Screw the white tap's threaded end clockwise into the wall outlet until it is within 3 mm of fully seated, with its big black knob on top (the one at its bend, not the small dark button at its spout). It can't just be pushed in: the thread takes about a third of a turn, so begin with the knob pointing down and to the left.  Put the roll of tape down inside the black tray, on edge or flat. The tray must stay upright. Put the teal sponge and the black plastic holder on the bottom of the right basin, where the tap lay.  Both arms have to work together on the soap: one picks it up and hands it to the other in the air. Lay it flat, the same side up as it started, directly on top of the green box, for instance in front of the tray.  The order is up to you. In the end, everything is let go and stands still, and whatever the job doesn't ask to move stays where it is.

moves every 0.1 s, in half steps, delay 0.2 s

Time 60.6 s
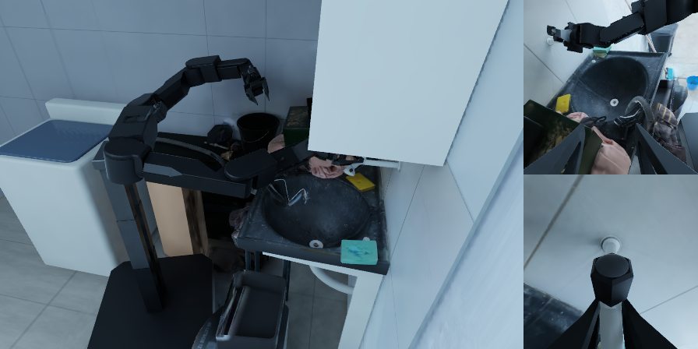C535 R589647479593514467483436425020e482641451 L503629569535541416408531477050e420609638

R499508496527500496490
R498508498527500498490
R499508496527500498490
R499508496527500498490
R498508498527500498490
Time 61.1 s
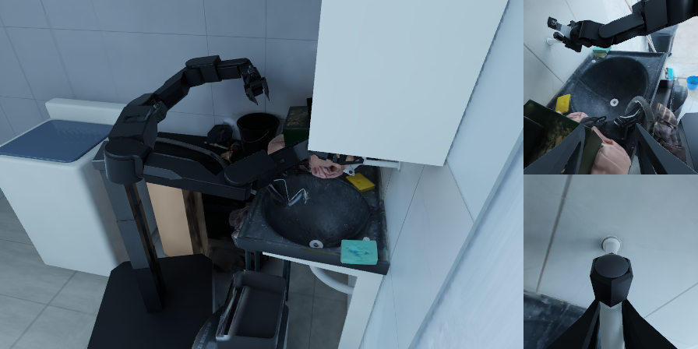C535 R589647479594517471481455413020e482644451 L503629569535541416408531477050e420609638

R498508498525500497490
R498508498525500497490
R498506498525500495490
R498506498523500495490
R498506498523500497490
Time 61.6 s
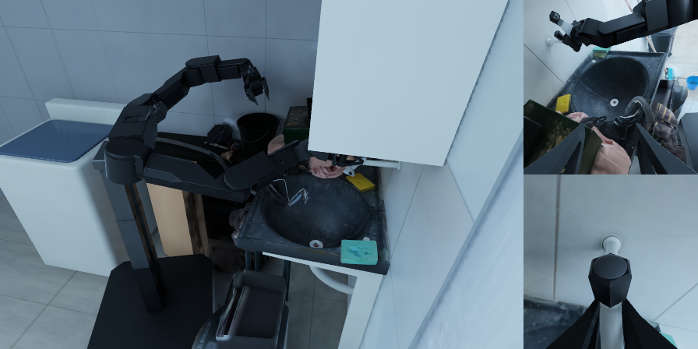C535 R589648479595518475480476405020e482648451 L503629569535541416408531477050e420609638

R499504496523500497490
R498504498523500497490
R499504496523500497490
R499504496523500497490
R499504496521500497490
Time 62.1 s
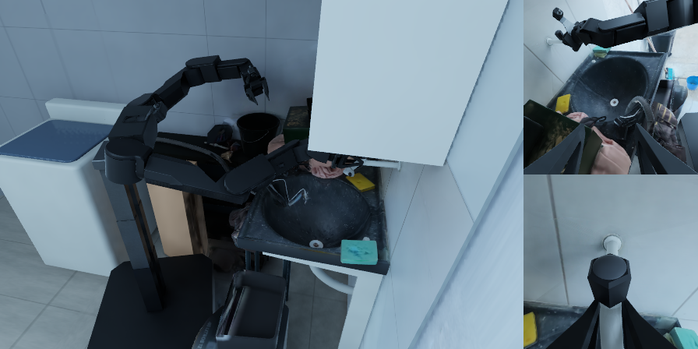C535 R589648479596519478479492402020e481651451 L503629569535541416408531477050e420609638

R499502496514500498490
R499502496510500499490
R499504494508500501490
R499504494
R499504494
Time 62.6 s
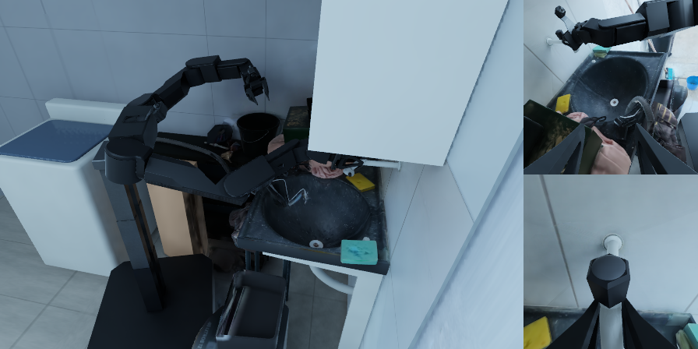C535 R589648479596519480480501402020e481652451 L503629569535541416408531477050e420609638

R499504494
R498502498
hold
hold
hold
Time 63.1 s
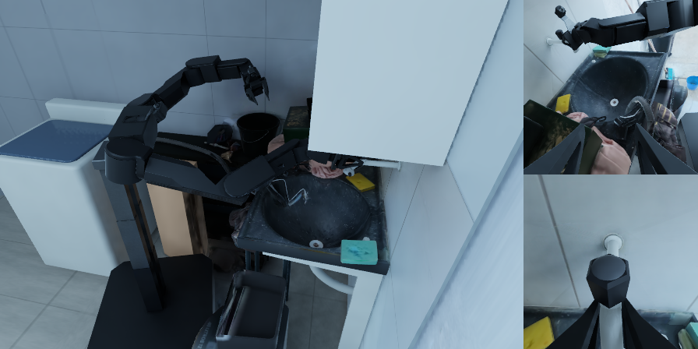C535 R589648479596519481480503402020e481653451 L503629569535541416408531477050e420609638

R498502500500500500533
R498502500500500500533
R498502498500500500527
R500498498500500500507
R501496496
R501496496
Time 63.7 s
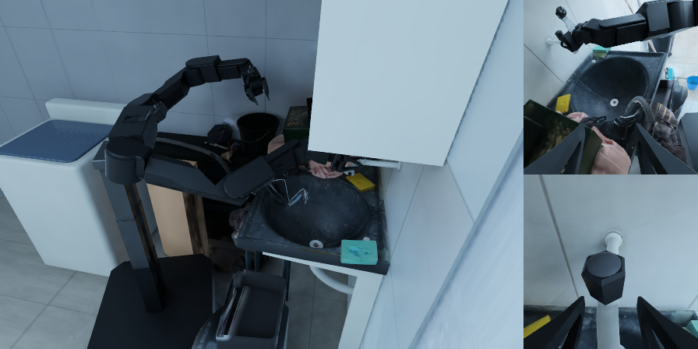C535 R589649479596520481480503402050e481653450 L503629569535541416408531477050e420609638

R501496496
R471490504
R444484513
R440480522495496495500
R437488534494492497500
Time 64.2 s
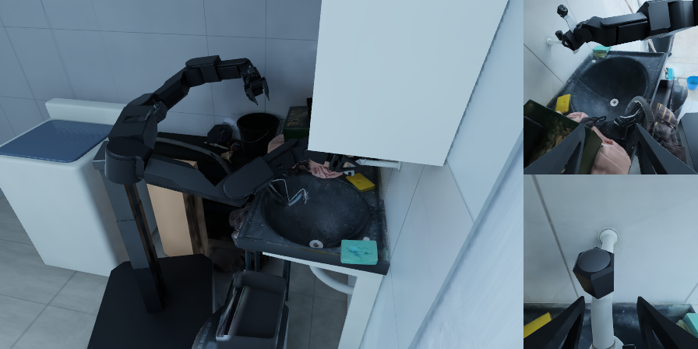C535 R583647478595522479477505403050e480654447 L503629569535541416408531477050e420609638

R430492537496492499500
R441492532496492499500
R442500539493488505489
R438508544490486511489
R446506539491486507494
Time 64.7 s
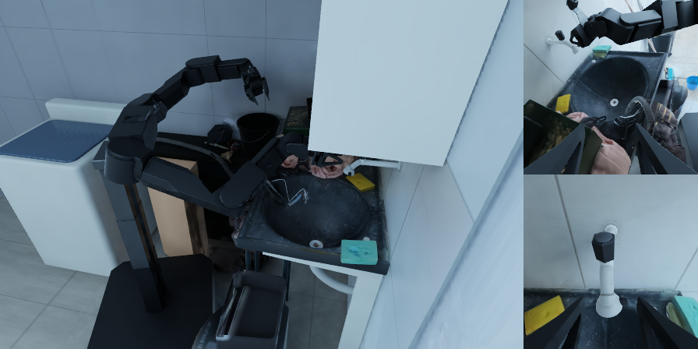C535 R569646483595526483481504402046e478656440 L503629569535541416408531477050e420609638

R450510542493484509500
R445518547492482515500
R449514546490482513500
R449510546490482513500
R445514545492482515500
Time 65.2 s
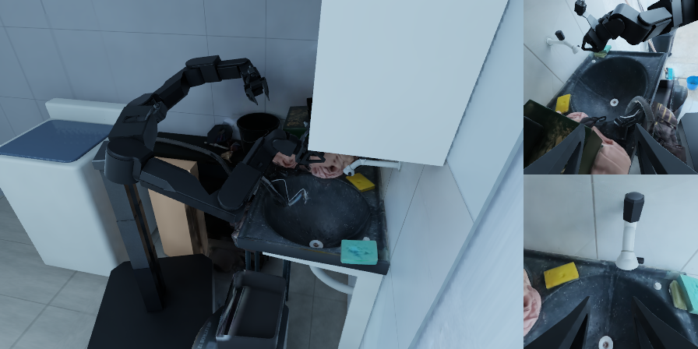C535 R556652493592539494495497400039e477655437 L503629569535541416408531477050e420609638

R452504544492482511500e504466497
R451500546492480513500e506458499
R447498545490482513500
R450504544492482513500
R451514548492480515500
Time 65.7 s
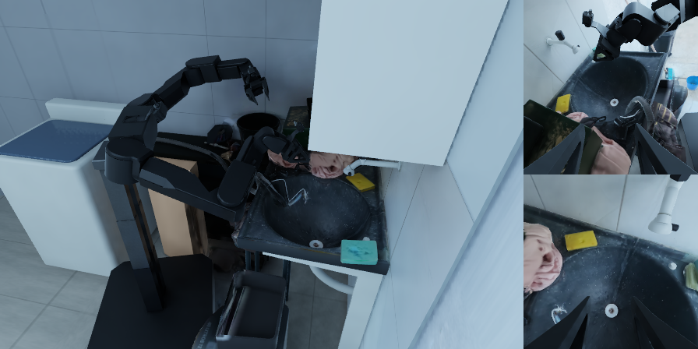C535 R543658503584554504510492401039e478650436 L503629569535541416408531477050e420609638

R449514552492480517500e508456513
R455508550492482513500e510448515
R463506550491480509500
R464526556494480515500
R466534558494480515500e510478530
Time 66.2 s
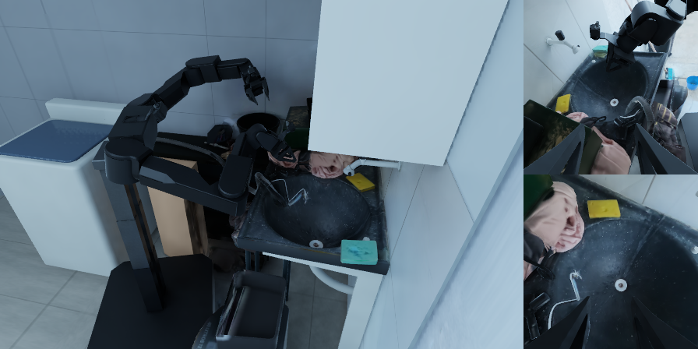C535 R532664511573568512525490404039e479645438 L503629569535541416408531477050e420609638

R468542560492480517500e510476534
R477536551488480513500
R483528554494482513500
R485540550494484515500e509490538
R485550550493484519500e509488540
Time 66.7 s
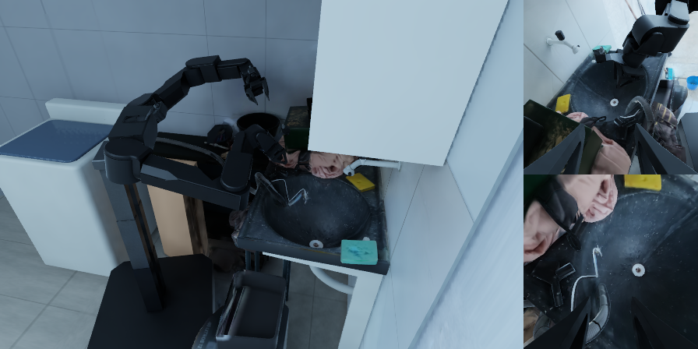C535 R524674524558579519543490410039e480643443 L503629569535541416408531477050e420609638

R490546545488484515500
R491536551492484515500
R487544551492486517500
R488544543492488515500
R490538529494492511500e504490531
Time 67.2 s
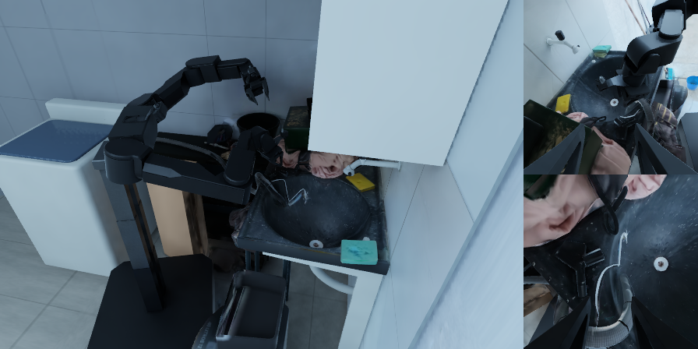C535 R519685535541589522557495418039e482644451 L503629569535541416408531477050e420609638

R491538521494494511500e502486527
R498526518491492505500
R500512528496492503500
R499510526497492504500
R499512520497496504500
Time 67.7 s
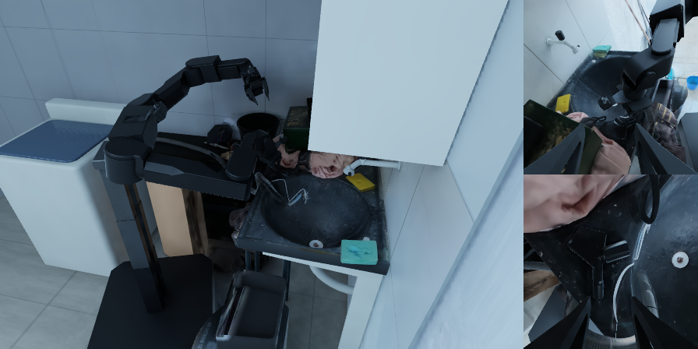C535 R516694540529593522563499422039e482644456 L503629569535541416408531477050e420609638

R500514514496496503500e503482523
R498512518496494503500e503478525
R502506514494496499500
R506498517498496500500
R504500517
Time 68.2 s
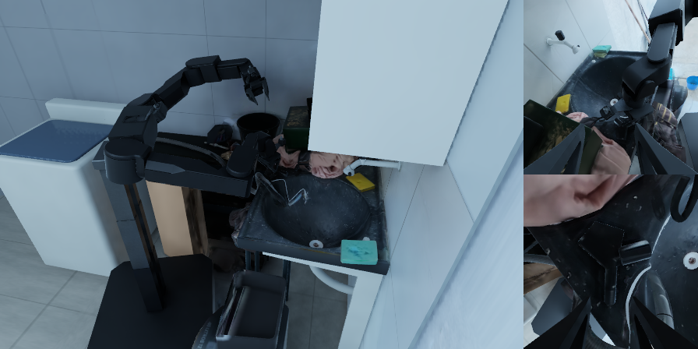C535 R514698543523595522566501425039e483644459 L503629569535541416408531477050e420609638

R505500511
R503498508
R503498506e500484512
R503498506
R507494505
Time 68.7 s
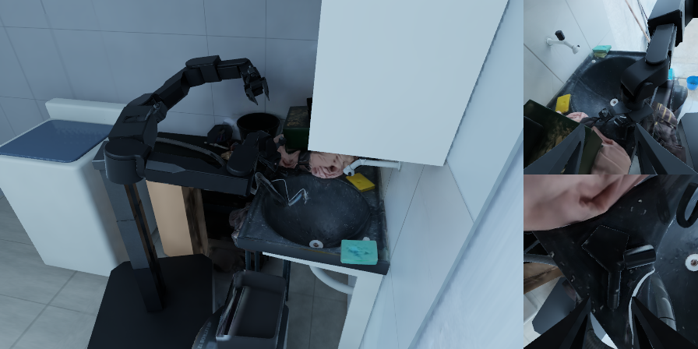C535 R514699544522595522567502426039e483643461 L503629569535541416408531477050e420609638

R505492507
R503496504
hold
hold
hold
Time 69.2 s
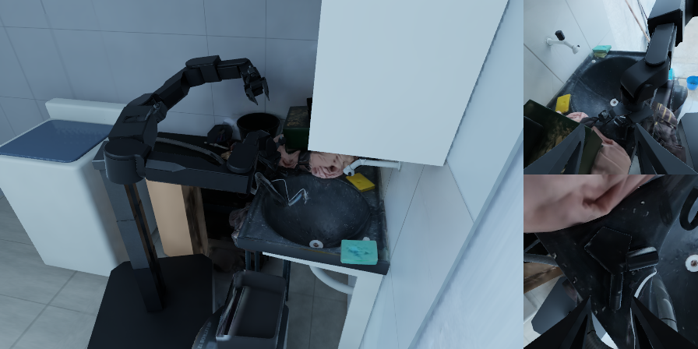C535 R514698545523595521567501426039e483642462 L503629569535541416408531477050e420609638

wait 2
R504526501500504500500
R510554499500508500500
R504562497497508504500
R495564493497506506500
R495548495
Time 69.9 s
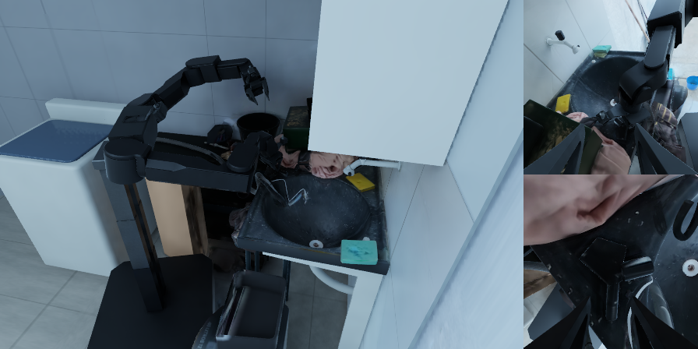C535 R517703546525594521565499424039e483644463 L503629569535541416408531477050e420609638

R495538495
R494530497
R492524497
R492518499499502504461
R492518499499500504461
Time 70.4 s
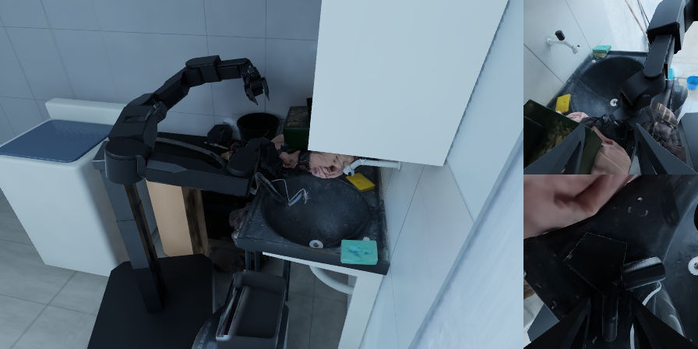C535 R517707545526594521564499423039e483647464 L503629569535541416408531477050e420609638

R492518499499500504476
R492518497499502504488
R492518497499502504488
R492516499499500504488
R493488491
R494458485
R498430482
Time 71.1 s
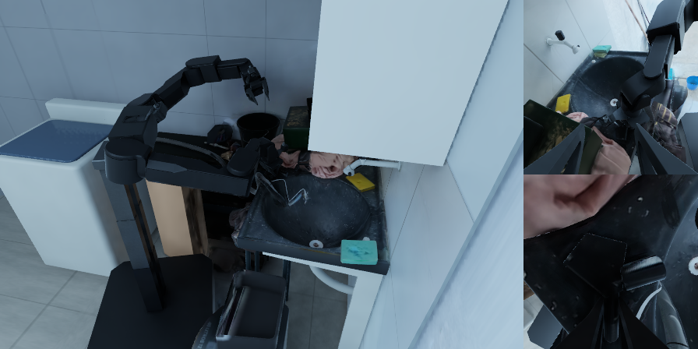C535 R517707545524595519564500423013e483645463 L503629569535541416408531477050e420609638

R500408484
R509420493505500495490
R511450495505500495490
R503478496
R501482496
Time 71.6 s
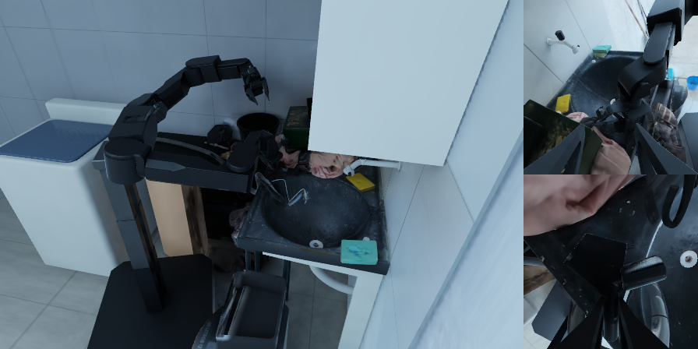C535 R516697543524595519564499423013e483641461 L503629569535541416408531477050e420609638

R501484496
R503484496
R503484496
R504484499
R504486501
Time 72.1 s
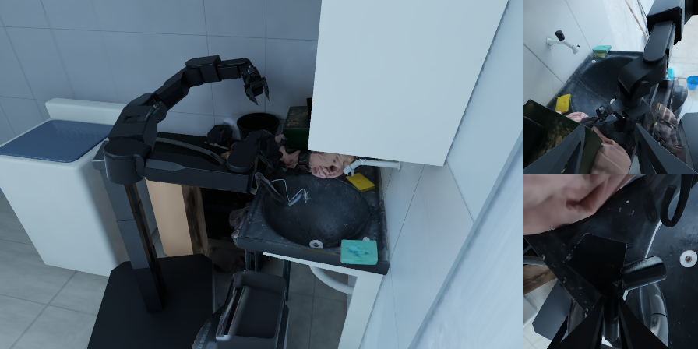C535 R516697542523595519564500423013e483641461 L503629569535541416408531477050e420609638

R502494500
hold
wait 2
R514496474500504502490
R529494449500508502490
R544488429500510502490
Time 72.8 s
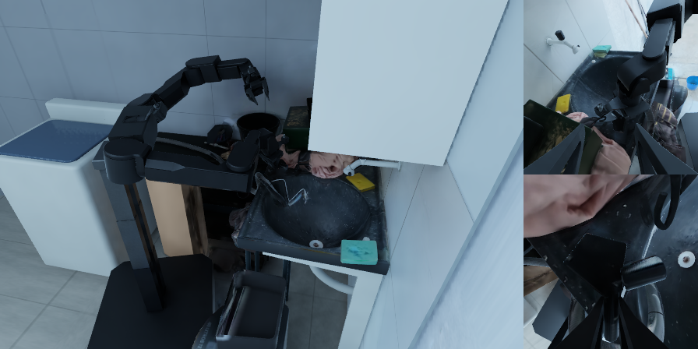C535 R517695541523595520564501423013e483639458 L503629569535542416408531477050e420609638

R531490452500506502490
R532490458500508502490
R535492450500508502490e496476473
R545490433500512502490e493472463
R545492437496510499490
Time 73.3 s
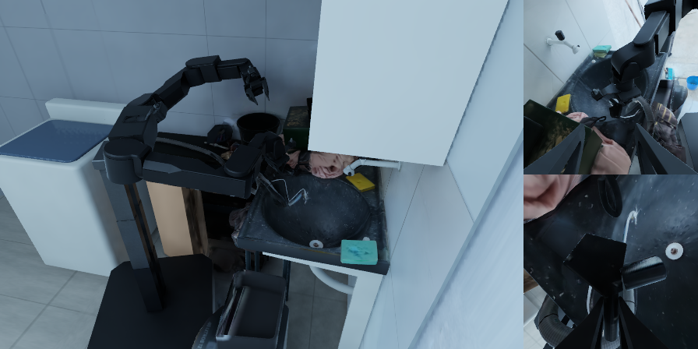C535 R524692528521596520560504420013e482637449 L503629569535542416408531477050e420609638

R539512447497510504490
R537526449497510506490
R538528445495512505490
R540548441495514505490
R539566451497512506490e502518502
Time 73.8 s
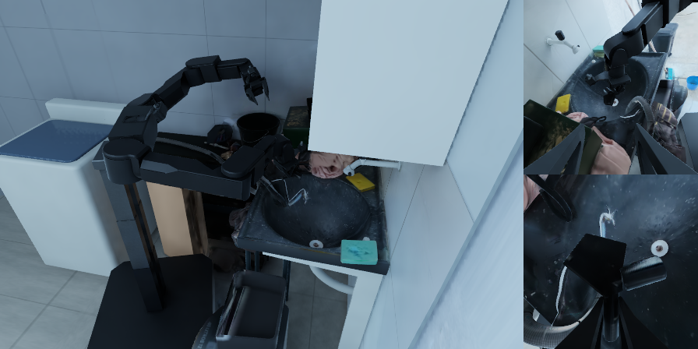C535 R533691516521596518554504416013e481635444 L503629569535542416408531477050e420609638

R532580460497512510490e503524510
R528590459493512509490
R526592471495512507490
R521598479495510509490
R509572493495506507490
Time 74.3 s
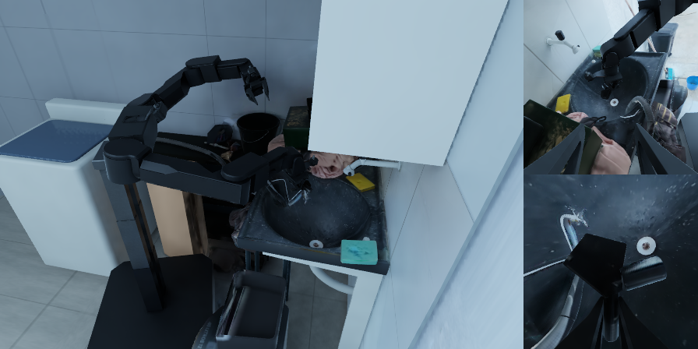C535 R541703507520597516546505412013e481638444 L503629569535542416408531477050e420609638

R503572494495506505490
R505580495497508506490
R499602492495508509490
R490610497495508509490
R488604498497510508490
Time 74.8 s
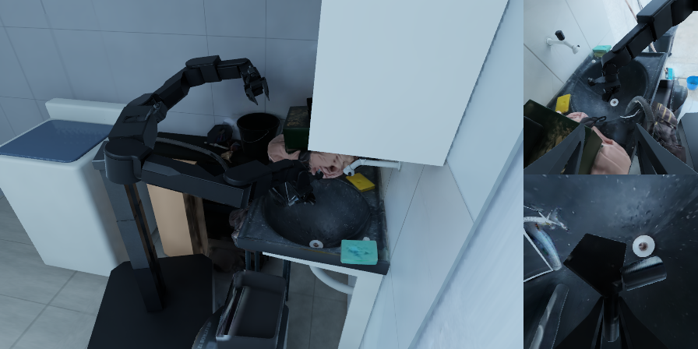C535 R545720505517597514540506409013e481647449 L503629569535542416408531477050e420609638

R486598500497508508490
R486572500497506508490
R486572502497506506490
R489580505497506506490
R481594504497506510490
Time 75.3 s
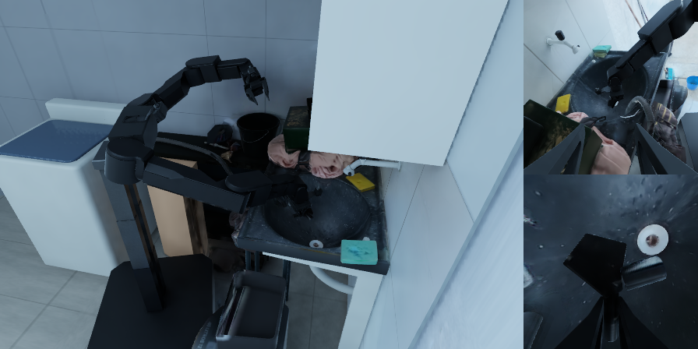C535 R545735505515598513534507406013e480657456 L503629569535542416408531477050e420609638

R479594505497506508490
R486584502495506505490
R490568499496504503490
R490560501
R488544496496500503524
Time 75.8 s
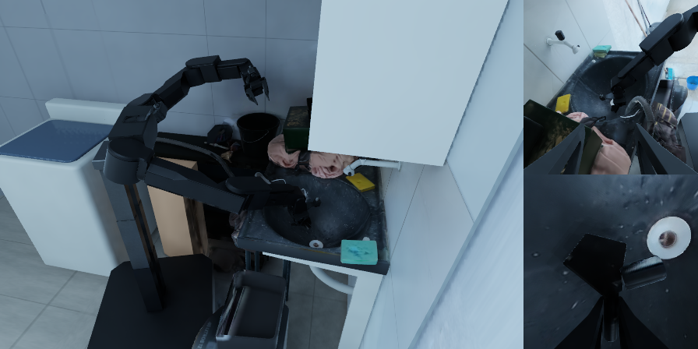C535 R543749507513598513531508405013e479664463 L503629569535542416408531477050e420609638

R489532494496502503524
R488522498496500501519
R486522500
R486522502
R486520500
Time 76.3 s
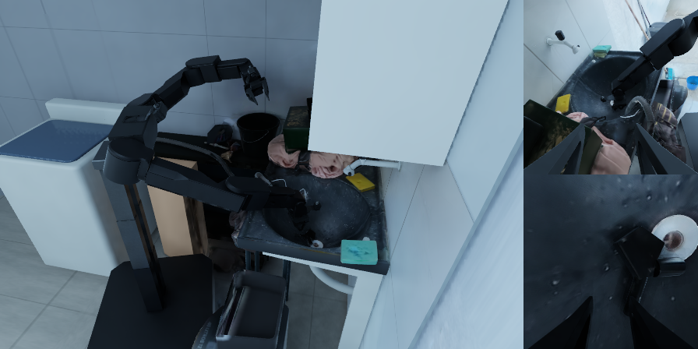C535 R544752506513598513530508405034e479666466 L503629569535542416408531477050e420609638

R485518504
R488480502
R492440501
R496412499
R515390490503498494500
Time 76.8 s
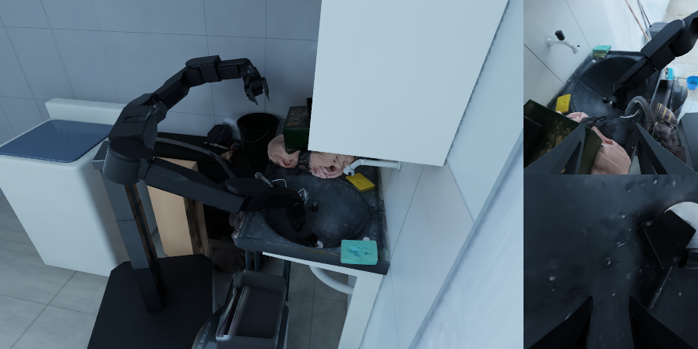C535 R538751507509599510530507405034e479664463 L503629569535542416408531477050e420609638

R517420496503498494500
R507462507
R502488502
R502490500
R504490501
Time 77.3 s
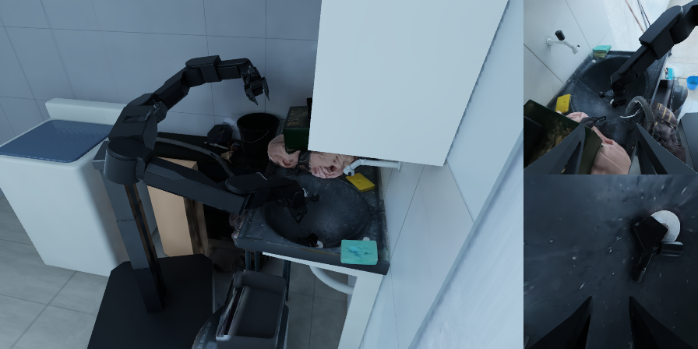C535 R540740506512599510531506405034e480659456 L503629569535542416408531477050e420609638

R502490500
R502492500
R502494498
R503496496
R504496497
R504496497
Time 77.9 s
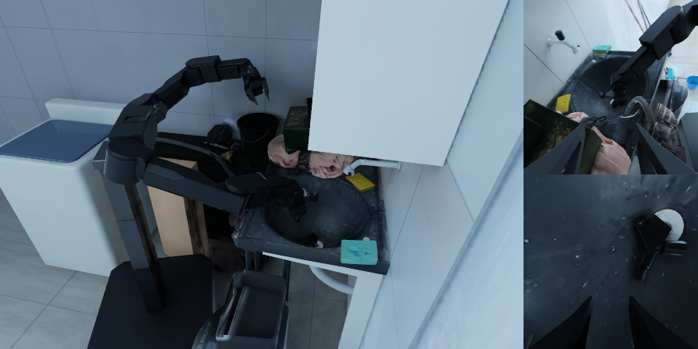C535 R540739506512599511531507405034e480659456 L503629569535542416408531477050e420609638

R504496497
R503498496
R503498496
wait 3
R507458481503506494540
R512420457506512487540
R520390444507512481540
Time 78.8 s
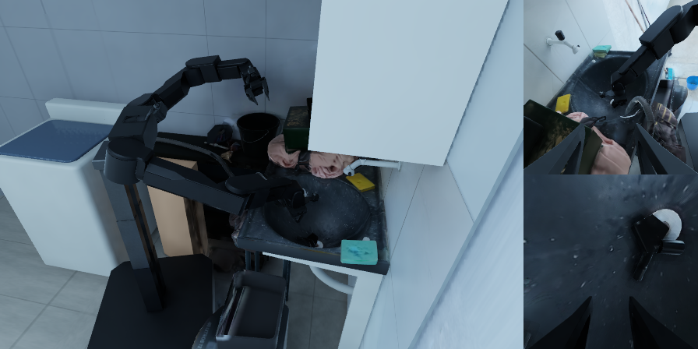C535 R540736503514598511527507404058e480656450 L503629569535542416408531477050e420609638

R517390448507512481531
R507398467506510483519
R502402468506508485507
R508408457506510483500
R514414439507512481500
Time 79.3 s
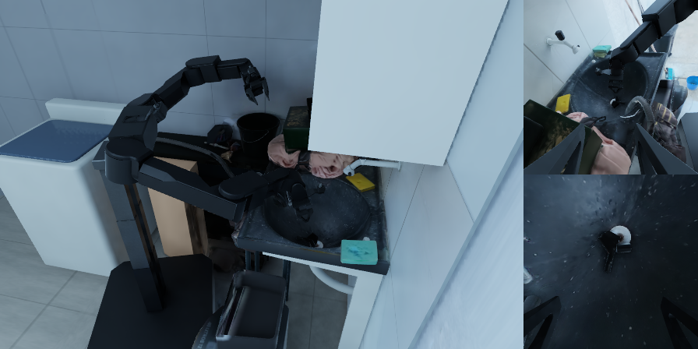C535 R544713490528595512516508402098e477647434 L503629569535542416408531477050e420609638

R513440437506510485500
R512460439504510488500
R511472445503510490500
R514474443504508488500
R515474435504510488500
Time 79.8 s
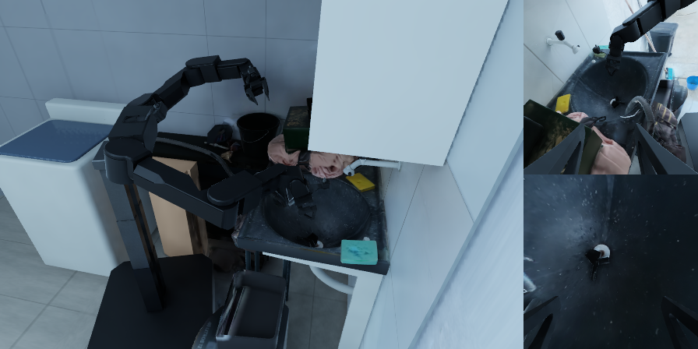C535 R549698472543590512505511401098e471641419 L503629569535542416408531477050e420609638

R514476429504510488500
R507486461501504492500
R507490463501504494500
R512486455503506492500
R515482435503510490500
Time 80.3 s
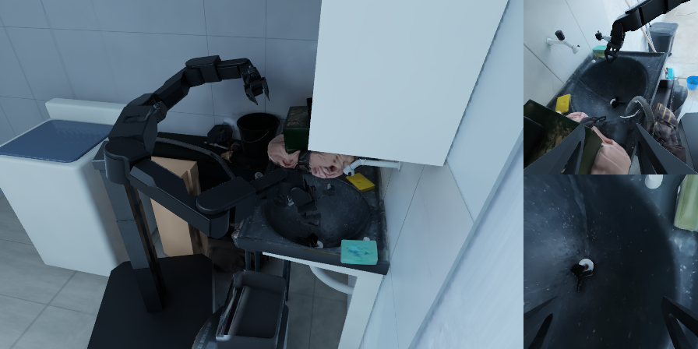C535 R552693459550586511499513401098e466640411 L503629569535542416408531477050e420609638

R509492445501508494500
R509496447501508494500
R516492444503508490500
R516488427503512490500
R509500437501512496500
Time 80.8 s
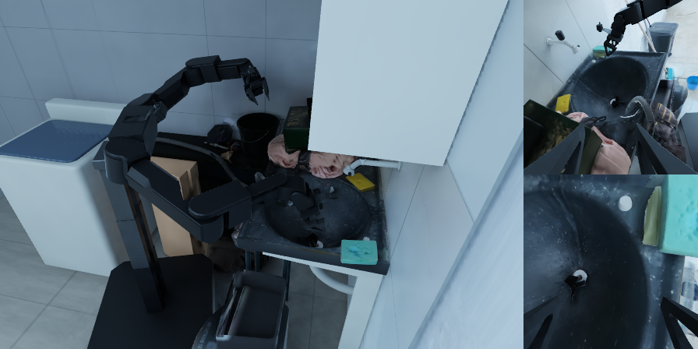C535 R556687447559580510495517402098e462639405 L503629569535542416408531477050e420609638

R510502443501510496500
R513498445503508494500
R516496429503510492500
R521508418503514492500
R524522429503514496500
